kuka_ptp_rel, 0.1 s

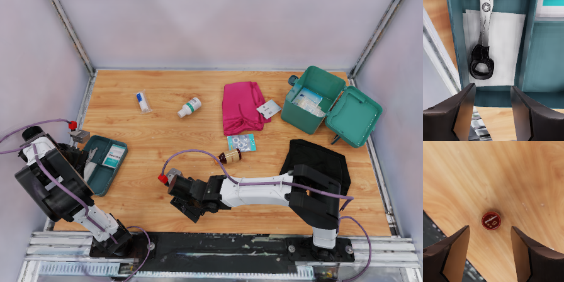R joints 76 108 71 -27 9 16, 120 89 44, 26 39 -89, 84 -54 1, 49. L joints 44 94 59 -44 15 60, 228 503 49, 29 -7 -95, -29 -96 -2, 43. Camera -170 18 979, 50 2 -87, 2 -100 -1

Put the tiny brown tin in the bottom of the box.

R: PTP_REL {A1 0.01, A2 0.44, A3 -0.53, A4 0.99, A5 0.00, A6 0.00}
R: GRIP(47.5)
L: PTP_REL {A1 0.01, A2 -2.36, A3 0.50, A4 -1.79, A5 0.73, A6 -0.82}
L: GRIP(43.5)
